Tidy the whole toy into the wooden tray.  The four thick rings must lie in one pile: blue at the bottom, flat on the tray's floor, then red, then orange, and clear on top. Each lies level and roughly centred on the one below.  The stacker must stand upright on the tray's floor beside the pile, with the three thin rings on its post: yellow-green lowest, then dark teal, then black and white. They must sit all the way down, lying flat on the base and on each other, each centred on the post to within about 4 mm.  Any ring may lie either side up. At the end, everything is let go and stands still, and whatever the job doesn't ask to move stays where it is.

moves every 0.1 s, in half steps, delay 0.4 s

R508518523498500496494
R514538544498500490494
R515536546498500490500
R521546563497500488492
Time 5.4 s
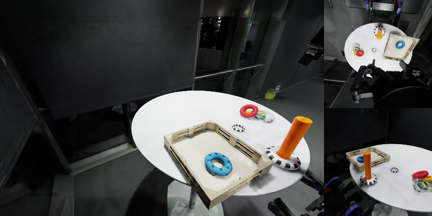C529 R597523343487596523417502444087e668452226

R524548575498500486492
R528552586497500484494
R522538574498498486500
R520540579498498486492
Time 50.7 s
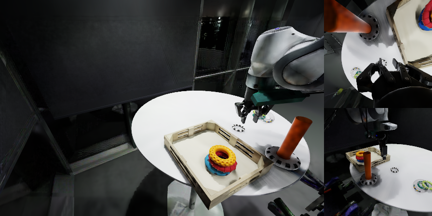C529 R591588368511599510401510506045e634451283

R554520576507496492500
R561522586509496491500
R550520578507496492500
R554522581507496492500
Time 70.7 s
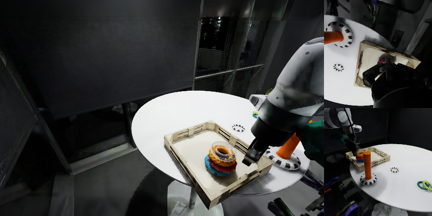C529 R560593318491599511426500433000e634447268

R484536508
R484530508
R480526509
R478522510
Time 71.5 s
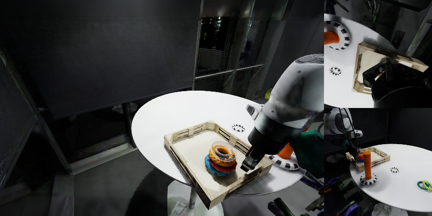C529 R561601318492599510426501433000e629449274

R478508510
R484508508
R486508504
R488506503
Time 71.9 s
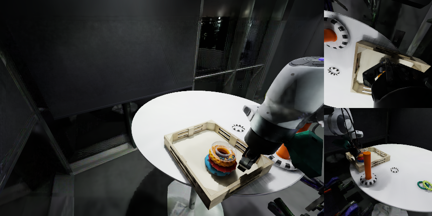C529 R559602320492599510426501433000e627450276

R490506502
R490506502
R493504503
R495504503
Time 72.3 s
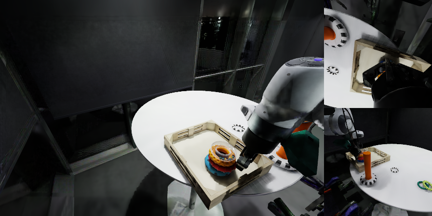C529 R558602320491599510426501433000e626451276

hold
hold
hold
hold
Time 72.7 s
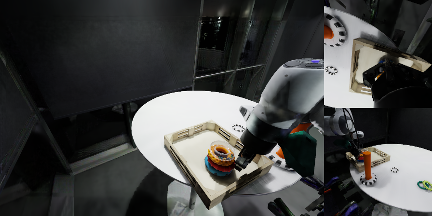C529 R557603321491599510426500433000e625451277

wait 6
R505488496
R508480494
R513454490
R519430484
R528402484497498499514
R539384488496494497500
R559396512493484494516
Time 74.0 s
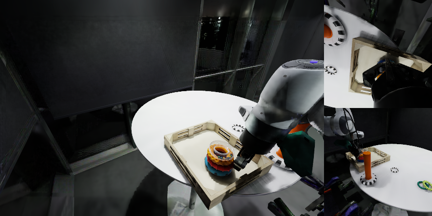C529 R556602321490599511426500433000e627450276

R574418534488476493506
R575446537488476493500
R574474549483476492514
R570490555483474492515
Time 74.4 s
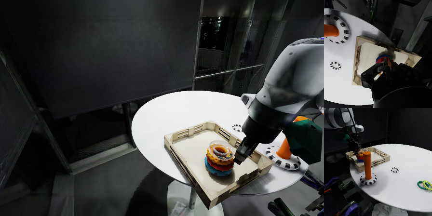C529 R556591321489599510426499433013e632448270

R565500562480472492513
R546502547484478494500
R543508548482478495514
R542514551480476494514
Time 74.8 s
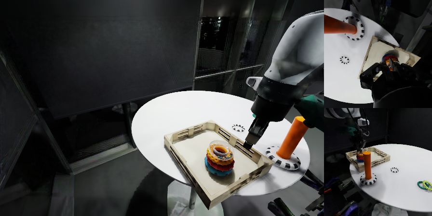C529 R565583329492600505433499426025e640445264

R549516561480474494512
R537514551482480495500
R539516555482480495514
R540516556481478493514
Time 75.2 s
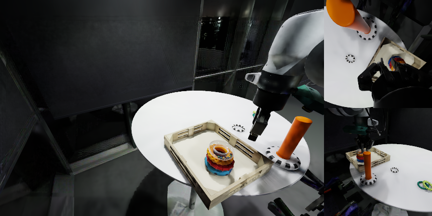C529 R575582338496600499442497418045e640446268

R548516564481474493511
R538514553484478494500
R543516557484478494513
R546516560483476492514
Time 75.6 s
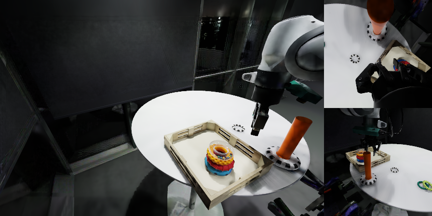C529 R582584347500600493450494414059e638447275

R552516568482474491512
R542514555486478493500
R541514558486478493507
R544516561485476492507
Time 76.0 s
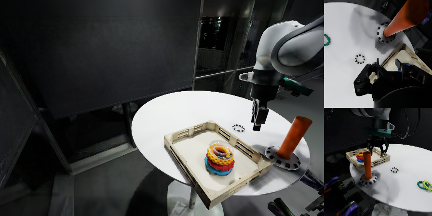C529 R589585356504599488458491410073e636450281

R550516567482474491506
R539514555486478493500
R542516560484478494500
R544516561483476492500
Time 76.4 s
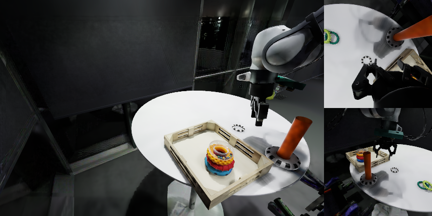C529 R596587365509598485466489407082e635453289

R550516569482474491500
R538514557486478493500
R539516559486478493500
R541516563485476492500
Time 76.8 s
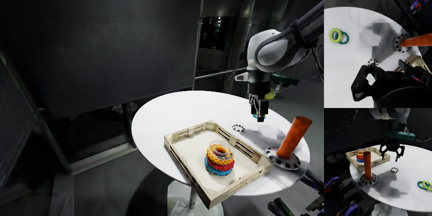C529 R604589374516597481474486404082e633457296

R549514570485474492500
R536512558486480493500
R539516559486480493500
R543516562485478492500
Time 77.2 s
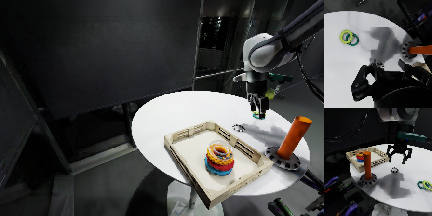C529 R611590384523595480483484403082e632462302

R549516570485476492500
R536516558487480495500
R538516562486480493500
R542518564486478493500
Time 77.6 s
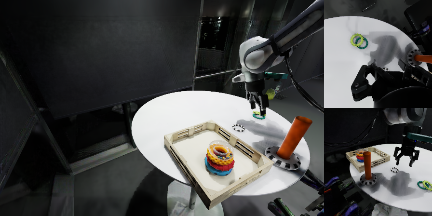C529 R618591393530593479491481402082e631467309

R548518573485476492500
R536516558486480493500
R535518556486482493500
R534516553487482495500
